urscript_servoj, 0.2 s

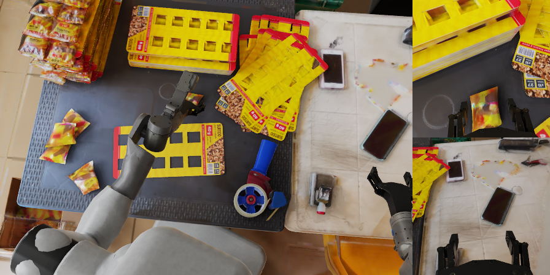R joints -6 17 22 -116 -10 54 48, 466 -327 218, 79 21 -58, 27 -96 2, 72. L joints 3 6 2 -97 -10 48 5, 491 231 38, 71 -1 -70, -1 -100 0, 61. Camera 127 7 1142, 24 11 -96, 43 -90 0
servoj([-0.1060, 0.2914, 0.3863, -2.0253, -0.1777, 0.9385, 0.8454]) # right
rq_move(0) # right
servoj([0.0552, 0.1069, 0.0414, -1.6945, -0.1789, 0.8455, 0.0886]) # left
rq_move(39) # left

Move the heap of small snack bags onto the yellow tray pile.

servoj([0.0545, 0.1125, 0.0486, -1.6683, -0.1844, 0.8210, 0.0917]) # left
rq_move(45) # left
